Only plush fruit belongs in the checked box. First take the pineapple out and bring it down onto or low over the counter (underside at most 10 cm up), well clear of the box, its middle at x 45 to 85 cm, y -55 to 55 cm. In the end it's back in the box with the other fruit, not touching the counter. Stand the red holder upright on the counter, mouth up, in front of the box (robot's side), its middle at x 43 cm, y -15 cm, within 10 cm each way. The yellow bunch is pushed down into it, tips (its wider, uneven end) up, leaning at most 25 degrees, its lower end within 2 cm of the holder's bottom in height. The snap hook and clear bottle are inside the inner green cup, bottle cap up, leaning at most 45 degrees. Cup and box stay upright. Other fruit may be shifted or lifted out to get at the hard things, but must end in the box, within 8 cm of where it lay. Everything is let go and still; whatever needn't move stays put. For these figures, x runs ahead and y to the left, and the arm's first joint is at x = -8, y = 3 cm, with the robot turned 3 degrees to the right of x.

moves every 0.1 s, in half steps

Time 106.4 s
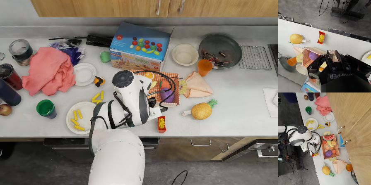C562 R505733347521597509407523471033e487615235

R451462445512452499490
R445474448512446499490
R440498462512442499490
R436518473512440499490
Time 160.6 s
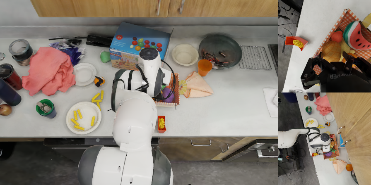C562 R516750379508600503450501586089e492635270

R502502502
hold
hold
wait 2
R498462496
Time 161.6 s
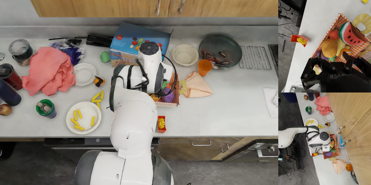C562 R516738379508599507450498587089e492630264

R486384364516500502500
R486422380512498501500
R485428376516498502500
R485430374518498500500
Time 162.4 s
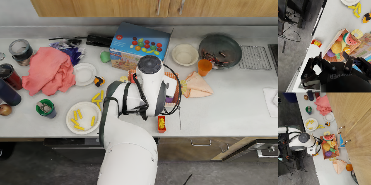C562 R515718356508598515451490587089e489615235

R494504481506496501500
R495504487506496501500
R495500487
R497496490
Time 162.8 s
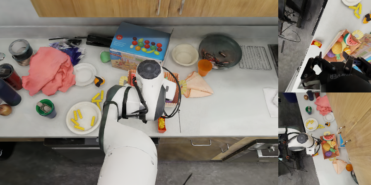C562 R515719355508598517451489586089e489615233

R497494494
R498494498
hold
hold
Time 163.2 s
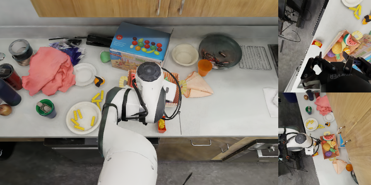C562 R514718354508598518450488586089e489614231

R500504504
R500504504
R500504504
R500504504
R500504504
R500504504
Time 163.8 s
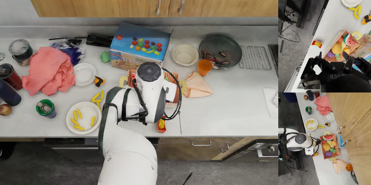C562 R514718354508598518450488586089e489614231

R500504504
R500502504
R500500504
R502498504
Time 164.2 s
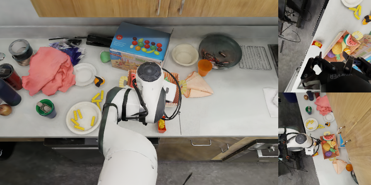C562 R514719354507598518450488586089e489615232

R502498504
R500498504
R500498504
R500498504
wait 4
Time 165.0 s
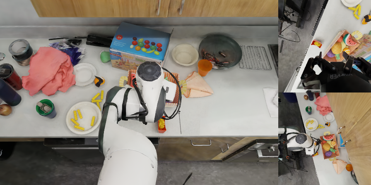C562 R514719355507598518450488586089e489615232

hold
hold
hold
hold
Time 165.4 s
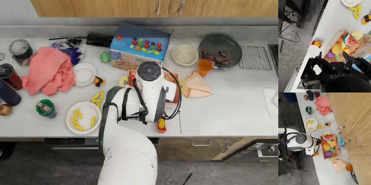C562 R514719355507598518450488586089e489615232

done
